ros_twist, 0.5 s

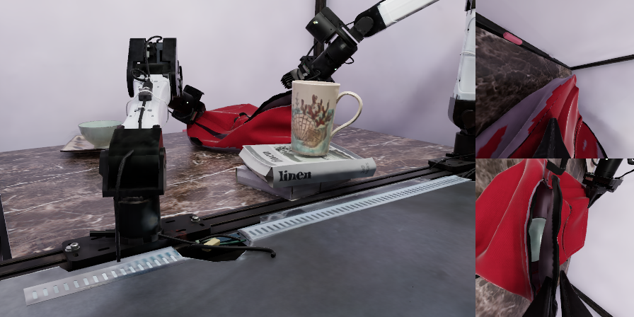R 346 -160 154, 71 20 -68, 66 16 74, 12. L 597 1 85, 45 -81 -37, -11 -46 88, 0. Camera -552 563 269, 83 -49 -25, -51 -86 -1

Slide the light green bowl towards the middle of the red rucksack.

right_twist: {linear: {x: -0.006, y: -0.003, z: -0.007}, angular: {x: -0.01, y: 0.01, z: 0.00}}
right_gripper: {position: 0.010}
left_twist: {linear: {x: 0.000, y: 0.000, z: 0.000}, angular: {x: 0.00, y: 0.00, z: 0.00}}
left_gripper: {position: 0.000}
